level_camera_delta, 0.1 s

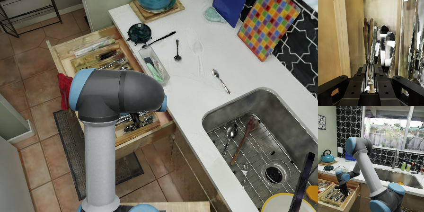R -114 1205 600, 13 95 -30, -38 32 86, 10. Camera 1058, 0 86 51, 100 0 0

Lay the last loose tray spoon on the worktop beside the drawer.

R502505497500500500500
